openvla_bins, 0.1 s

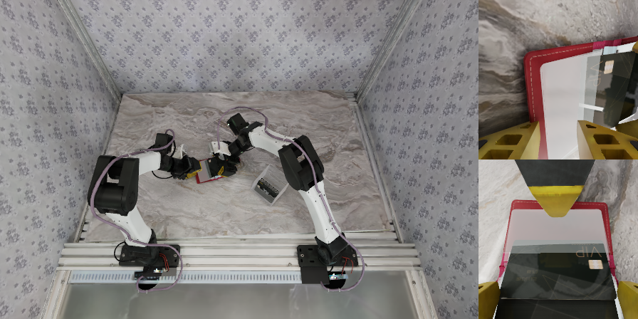R -86 17 1055, -69 53 49, -29 -82 49, 84. L -168 46 1052, 63 21 75, 72 -51 -46, 24. Camera 955, 0 -50 -87

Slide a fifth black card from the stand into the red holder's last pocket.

130 127 128 128 128 128 223 128 128 128 128 128 128 63
